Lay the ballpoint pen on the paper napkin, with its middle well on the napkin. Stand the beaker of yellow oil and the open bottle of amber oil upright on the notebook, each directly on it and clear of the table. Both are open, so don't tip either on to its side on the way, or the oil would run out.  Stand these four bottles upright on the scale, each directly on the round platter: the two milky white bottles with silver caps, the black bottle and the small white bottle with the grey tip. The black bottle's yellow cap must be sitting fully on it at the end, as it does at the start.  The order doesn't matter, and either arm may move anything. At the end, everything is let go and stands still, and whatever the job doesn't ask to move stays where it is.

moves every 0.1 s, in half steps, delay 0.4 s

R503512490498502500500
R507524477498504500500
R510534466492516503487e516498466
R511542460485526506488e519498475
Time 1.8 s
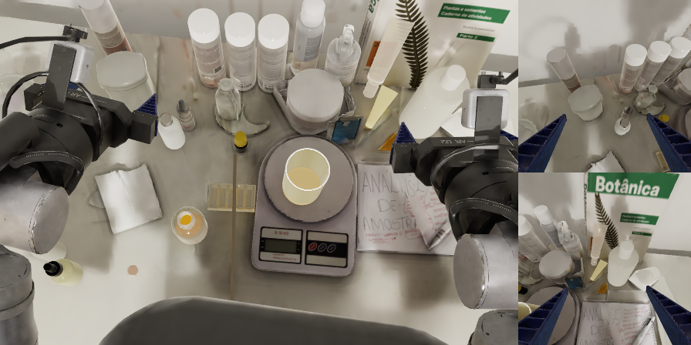C573 R558663315499561579600498503104e555656210 L447665329520560578597501474103e424657224

R509544459481528507480
R509542459479532509485
R507542459479534511479e497500508
R507544459479534509485e513498508
R513544458479532507479
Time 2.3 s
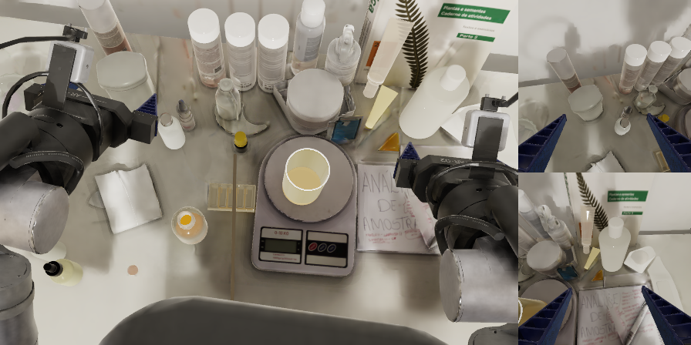C573 R561671308508567574599501488089e557656205 L447665329520560578597501474103e424657224

R509544461479534509485
R511546460479536509486e504498518
R511546460479534509492e518496518
R515552458481530507500
R515558456483528506500
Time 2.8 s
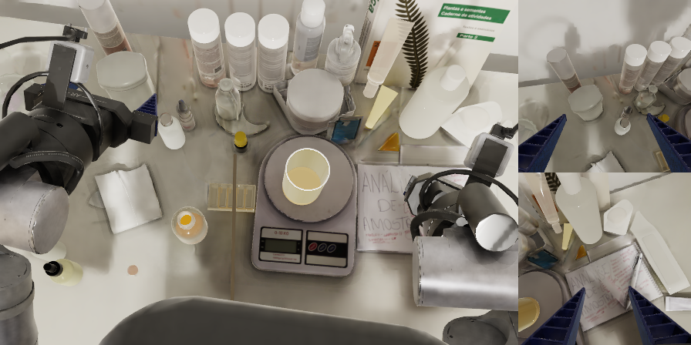C573 R565683297523581554590504456054e554657207 L447665329520560578597501474103e424657224

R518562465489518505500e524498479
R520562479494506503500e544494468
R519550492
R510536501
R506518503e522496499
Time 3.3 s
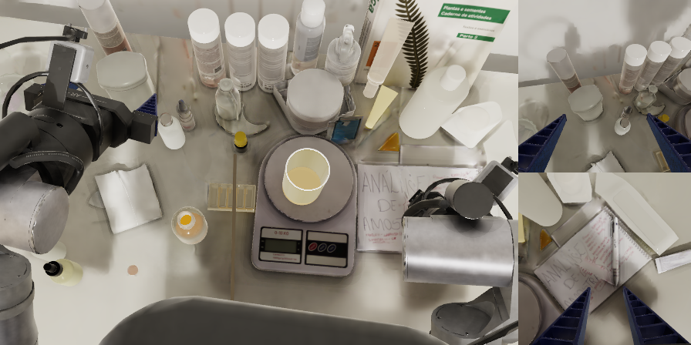C573 R568696286529590533573501432044e554657209 L447665329520560578597501474103e424657224

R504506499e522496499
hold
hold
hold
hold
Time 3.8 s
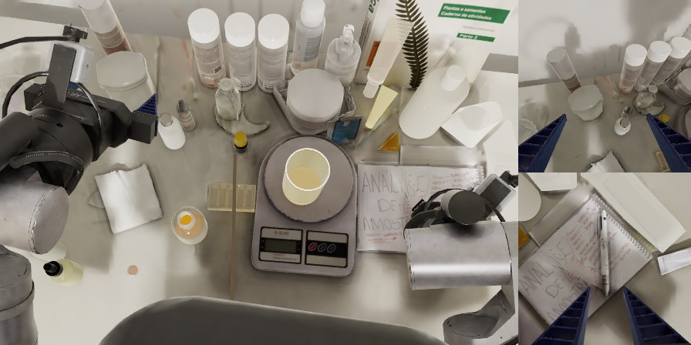C573 R571706285529591530572500431044e560656205 L447665329520560578597501474103e424657224

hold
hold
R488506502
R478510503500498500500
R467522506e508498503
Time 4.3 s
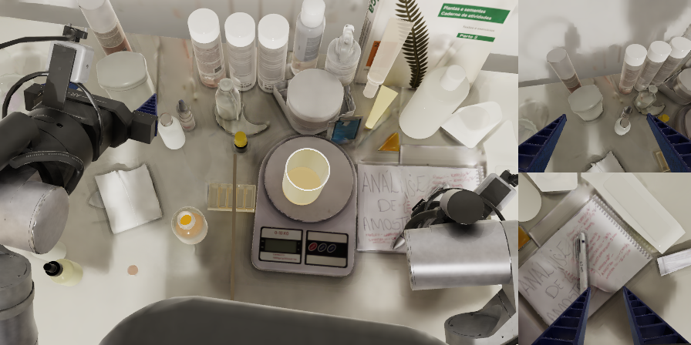C573 R571706285529591530573500431044e561656205 L447665329520560578597501474103e424657224

R463534509500496500500e513496506
R481542510
R502542514
R509532511500502498488
R509524507500502498488e523494507
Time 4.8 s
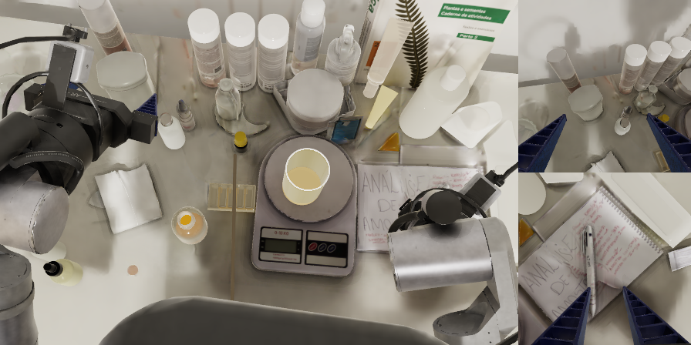C573 R566709286528591531573501432044e561655206 L447665329520560578597501474103e424657224

R502512504500500500463e527492507
R504502501500498498468
R498502500500498500483
R498502500500500500489
R498502500500500500489
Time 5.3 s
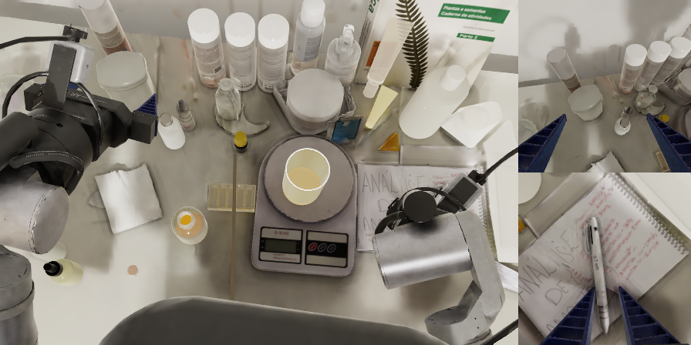C573 R566717289529591531573500432025e564655208 L447665329520560578597501474103e424657224

R498502500500500500489
R496484501
R494466501
R467440512504496501490 L515498494498500498500e470494504
R444428519504494503490 L533498488497500494500e465492509
R419422527513482508490e501498526 L552496481490506487484
R409420530520472512490e514494514 L562494478483508476484
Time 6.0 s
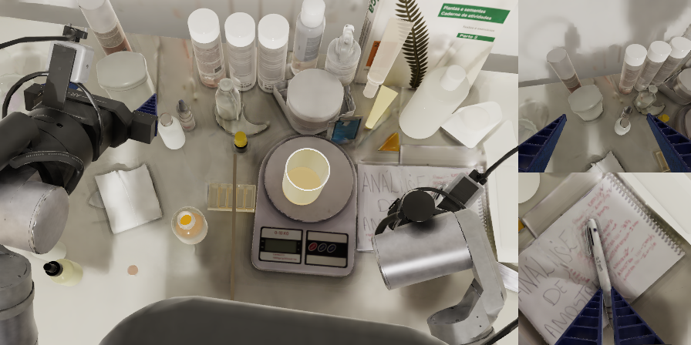C573 R566716288529591530574499432012e565654209 L447665329520560578597501474103e424657224

R407420526522466513490 L564490480482506468474e490492532
R407420526524464515490 L562494480478506467481e480490531
R407422526524464515490 L564496478476508467473
R407422526522464515490 L562492480477506465482
R403428529522464515490e513492527 L560494478478506467482e490494515
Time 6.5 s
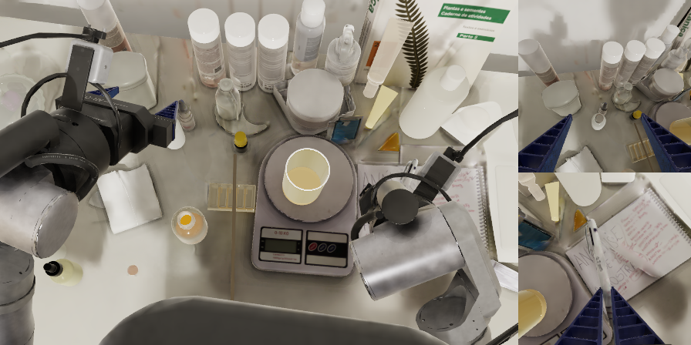C573 R548698293517589542583510445012e565654214 L459664324532563571595484472084e421656228

R397432529524464515490e514490528 L558496480478506469490e478492515
R397452527522466513490 L552500481483506476495
R394466526522468513490 L550498481485504480500
R410488522513478508490 L544496484490502487500e491496507
R426500518507486505490 L537498489495502495500e479492509
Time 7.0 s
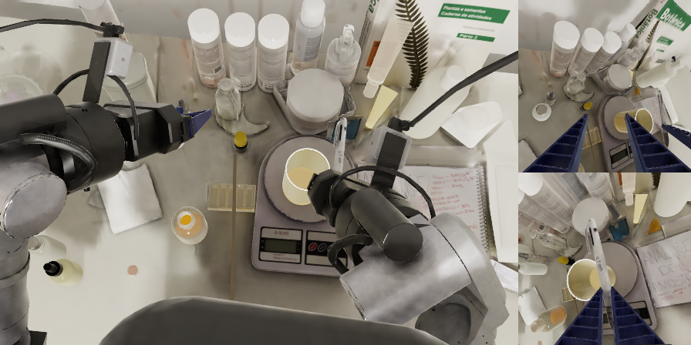C573 R522679300487579560593531479012e566653217 L477662318557562554582449473047e420655233

R445504515504494501490 L519502492
R463508509e495494525 L506500497
R480504505e507492519
R496500502 Le484494502
Le484496502
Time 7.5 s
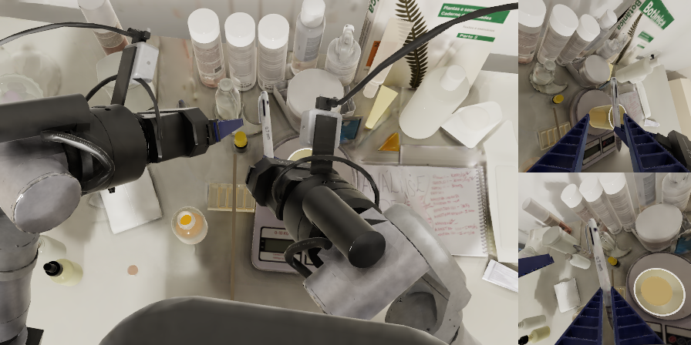C573 R499673306468568565592540503012e562653222 L487661314566559547574437477044e418654235

hold
hold
hold
hold
L511514509498494496500
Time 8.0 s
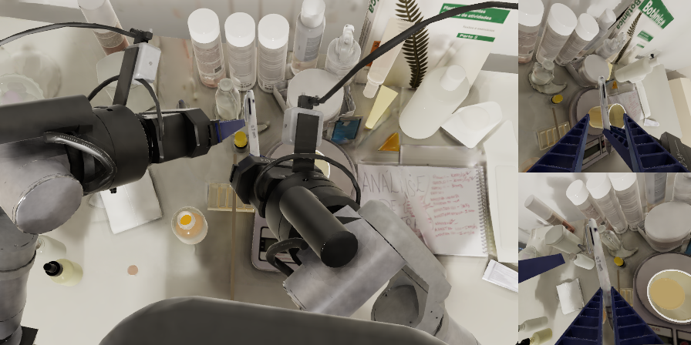C573 R495674307468568565592540503012e562652225 L487661314566559547574437476044e417654235

L520528516497488494500
L529540519498488496500
Re519492510 L533540522498490496500e502500502
Re522490511 L528530517498496496486e486494514
L516522512498500502486
L507510507498500500463
L502502502500500500469
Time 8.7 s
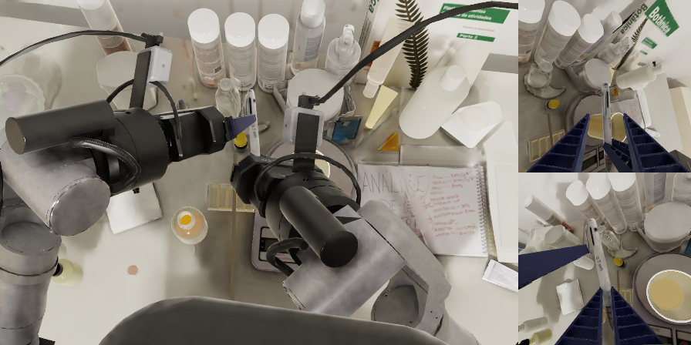C573 R495674307468568566592540503012e562652225 L491666318564558551574435481044e421655233

L500500502500500500484
L498500502500500500491
L498502502500498500491
L498502500500498500491
R500500500500498502534
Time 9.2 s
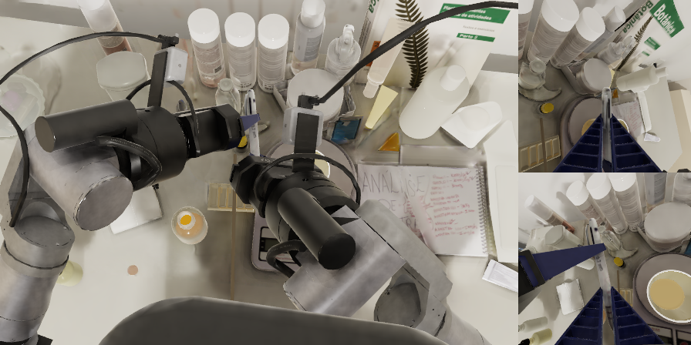C573 R495674307468568566592540503012e563651227 L495670320564558551573434484010e419654235

R500500500500498502534
R502500502500500500525
R502500502500500500506
hold
hold
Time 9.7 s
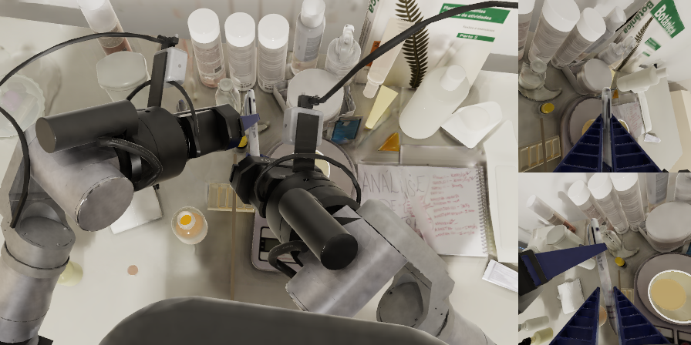C573 R495674307467568565591541504029e564651227 L495670320563558552573434484010e420655235

hold
R501498496
R505494491
R510482483 Le477490511
R513476476 Le473490511
R531486472501494496507 L487508496500504502491
R551498471503488492507 L475518493500504502491
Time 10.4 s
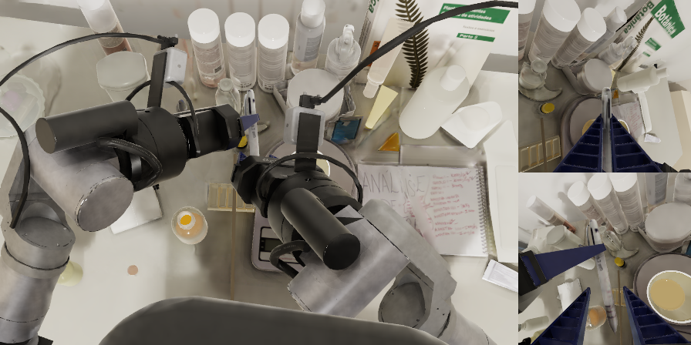C573 R495674307467568566591541504045e565651226 L495670320563558552573434484010e419654235

R548506482504478483519 L447536495498506514491
R535510487505468479516 L436546490495512525491
R531510494507466477523 L430546491494516533491
R534512496507466477516 L432544491493518537491
R534514496507466477523 L434544490495520537491
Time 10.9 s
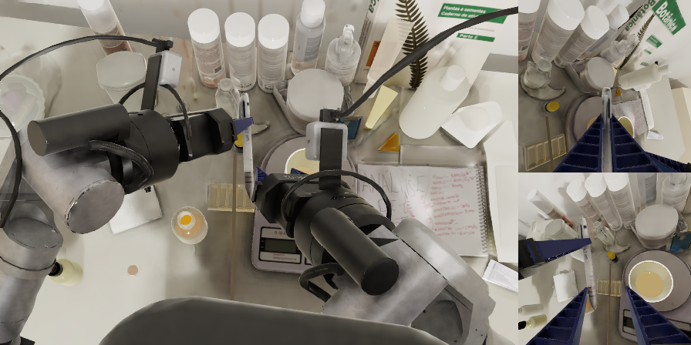C573 R503671300466569564593536511055e573649223 L492673319564559550574436482010e414653235

R536516495507468475516 L436544488495522537491
R532516496507468477510 L434546488493520537491
R528518496505470479500 L434544490493520537491
R532530500502480486500 L432546489493520539491
R534538502501488492500 L432546489495520539491
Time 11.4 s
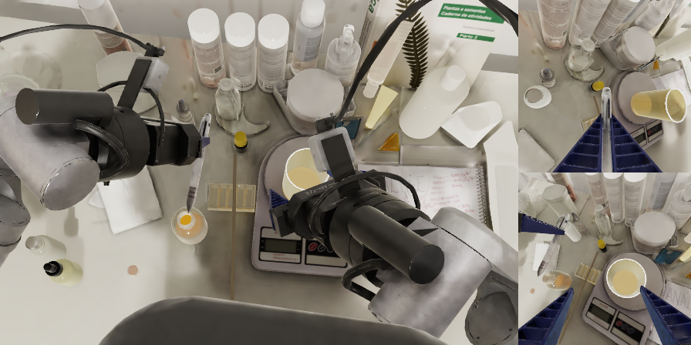C573 R511675298462573556589514543092e587640224 L475684315550578537586460469010e404646242

R519538506 L430546489495518537491
R497532510 L428546491494516535491
R491516507 L433546493497510525491
R498506502 L436546492498504514491
L453542492499500508491
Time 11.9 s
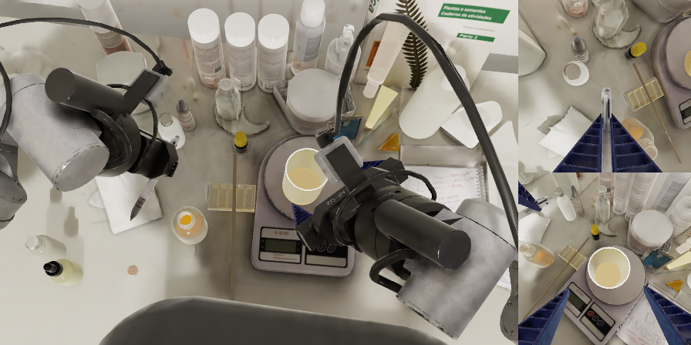C573 R519681298461576551580500560098e594633223 L459696312527593524587488452010e400640249

L471536498
L484522500
L488508500
L492502501
L492502503
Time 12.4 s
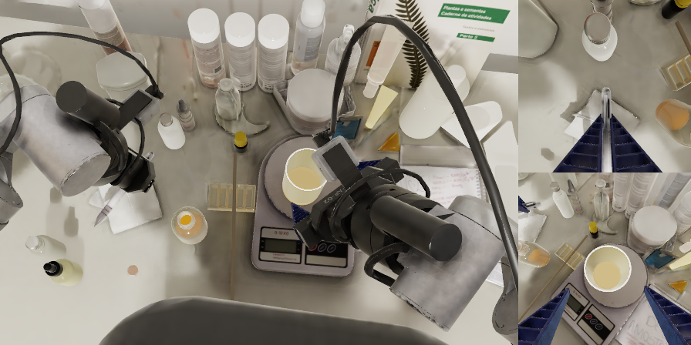C573 R518684299461577551580500560098e593634223 L447706310514597521583500445010e397638248

L492502503
L492502503
L492500503
L496500501
hold
hold
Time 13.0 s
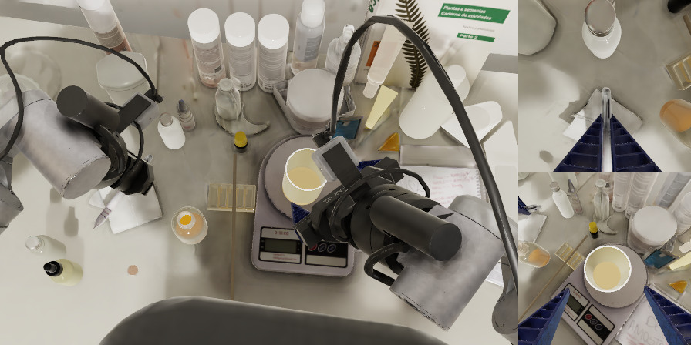C573 R518684299461577551580500560098e593634223 L446708309514597521584500445010e397639247

hold
R493516511 L498512502
R487532524 L499526504
R481546529 L498528500
R480550533 L500524498
R485538522500500500488 L500518498
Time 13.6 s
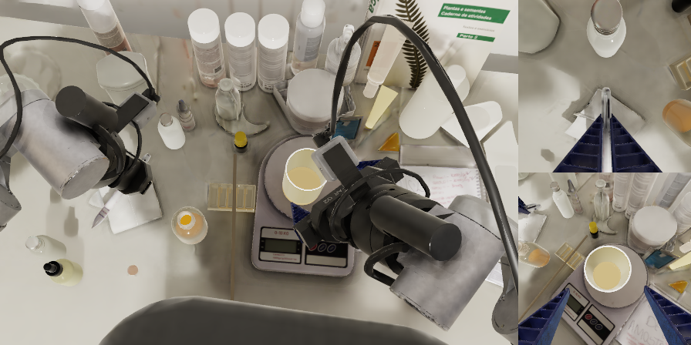C573 R518685300461577551580500561098e593635224 L445708310513597521584500446010e397638247

R492526515500500500488 L500512498
R495514507500500500460 L500508498498500500526
R498504502500502500460 L500504500500500500526
R500500500500500500460 L502502500500500500519
R502500500500500500460
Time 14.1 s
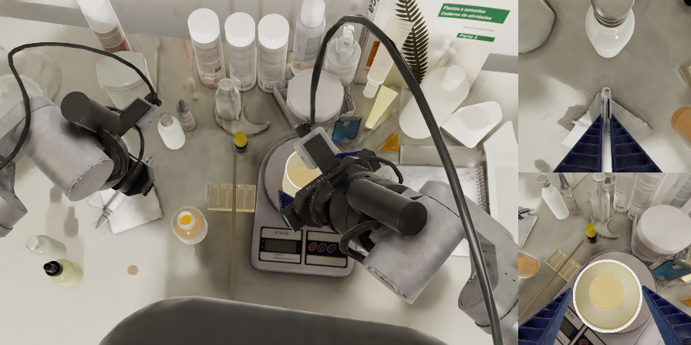C573 R513695306461576551579500561090e587639227 L445713310513597521584500446010e398639247

R502500500500500500460
R502500500500500500460
hold
hold
hold
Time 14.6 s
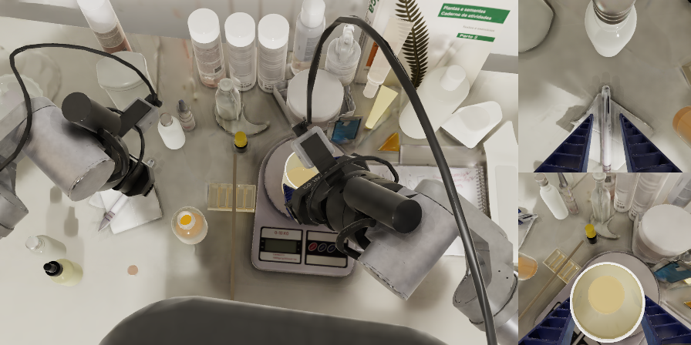C573 R513696307461576551579500561066e586639227 L445714310513597521584500446035e398639247

R502484500 L498484496
R504468499 L495470493
R538466501502502500490 L479448495
R572476497502504500490 L465436492
R596490492500512500490 L455440496
R598496492500518500490 L455452496
R601502489500522500490 L461466497
R599502489502522500490e528478438 L471474498
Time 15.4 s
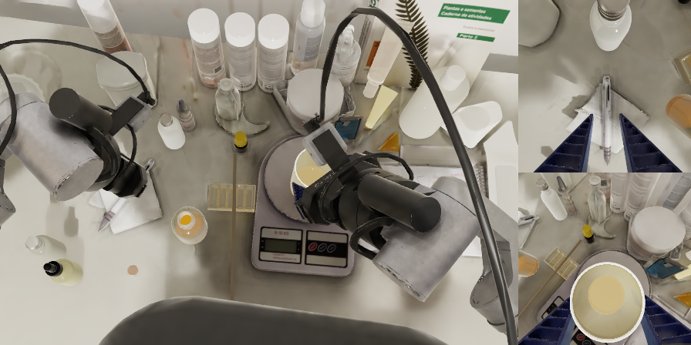C573 R519691306461577551580500560066e590636225 L442707308513597520584500446035e394637246

R599502489502520500490e525478440 L486486498
R602502491500520500490 L496494501
R606504491500522500490
R606508491500522500490
R597516490500516500490
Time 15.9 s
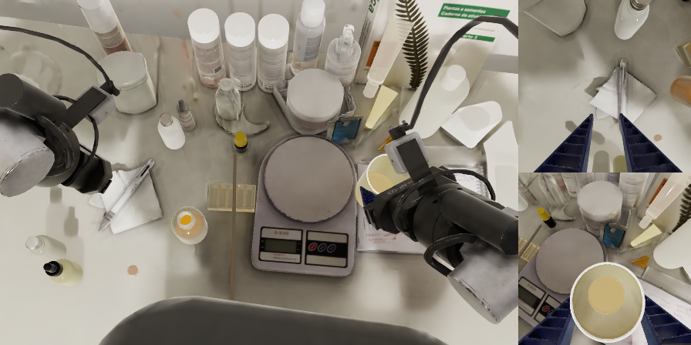C573 R545691303471577557589500545066e601628212 L433698307513597520584500446035e387632244

R592520492500508500490
R564530494
R538536499e493514491
R512534496e487524494
R504526499
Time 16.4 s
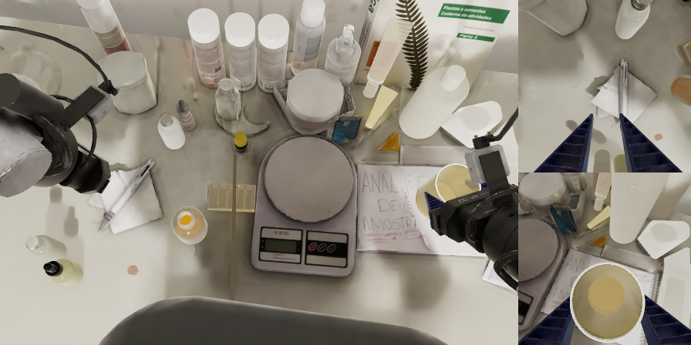C573 R568693301480576561595500531066e606620201 L433698307513597520584500446035e387631243

R500516502
R498512502
R501504504502500500526
R498502502502500500526
R500502500500500500521
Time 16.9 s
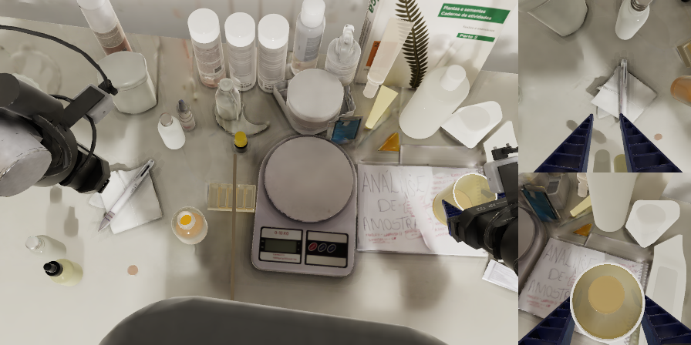C573 R578702300481577561595501530066e606621199 L433697307513597521584500446035e387631243

hold
hold
hold
R503486492
R505474479
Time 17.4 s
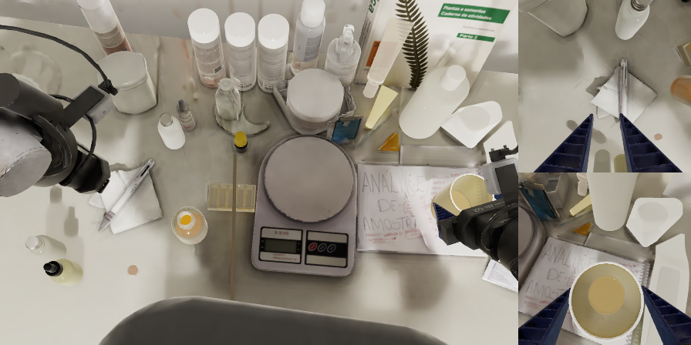C573 R577703300481576561596501530090e605621199 L433697307513597521584500446035e387631243

R507446475
R505424473
R457434481502490500500
R407458484502480500500
R381482485502472504500
R377496485502466504500
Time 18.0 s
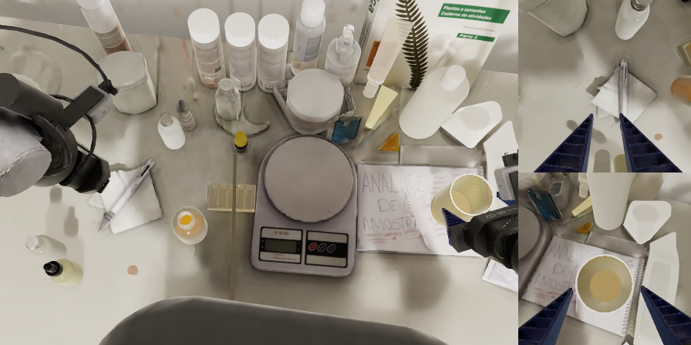C573 R579695296481577561596501529090e608616196 L433697307513597521584500446035e387631243

R379506483502464504500
R379504485502462504500e481548527
R381506483502464504500e476552531
R379504485503464506500
R381508483502464504500
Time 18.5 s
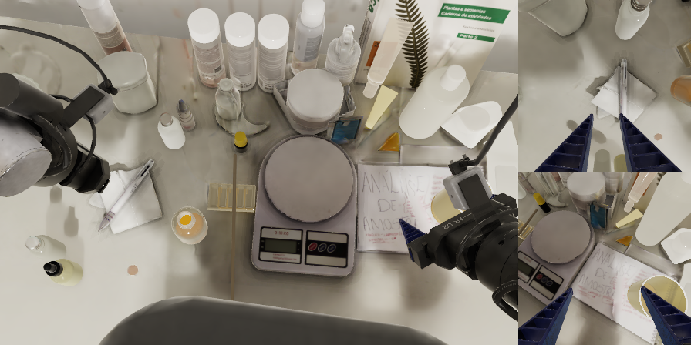C573 R555688292467575557587500550090e608616198 L433697307513597521584500446035e387631243

R383508485502464504500
R383508483502464504500
R383508485502464502500
R383510485502468502500
R385510486502472502500
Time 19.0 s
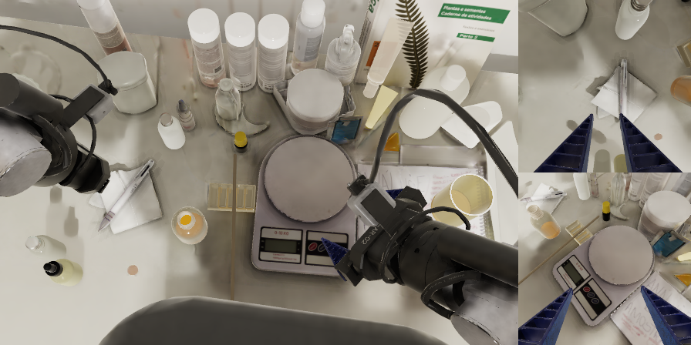C573 R524690287448573544565501576090e601628208 L433697307513597521584500446035e387631243

R392518490500482502500
R399522495500490500500e419552527
R421532500e427544515
R440538508
R465536511
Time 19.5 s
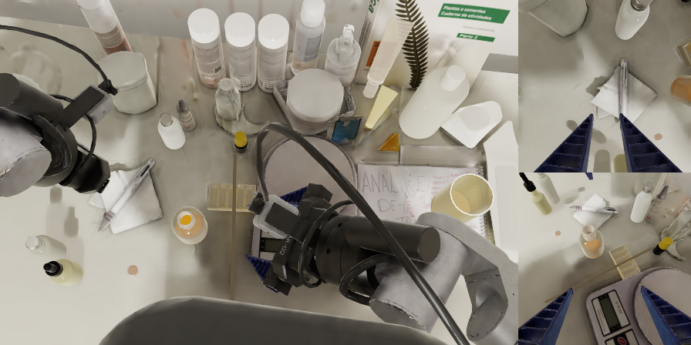C573 R494692284436571529541500591090e589639222 L433697307513597521584500446035e387631243

R473526508
R487514506
R496504501
hold
hold
